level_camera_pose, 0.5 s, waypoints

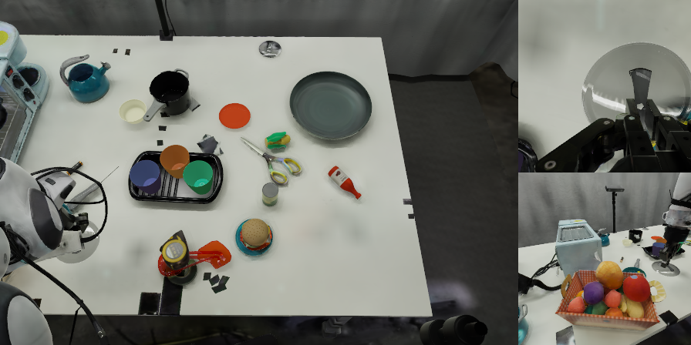R -441 882 272, -2 100 1, -96 -2 -29, 13. Camera 974, 0 89 45, 100 0 0
R390720318498600501404498471013

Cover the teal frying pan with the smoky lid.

R372720330500600501404500470000
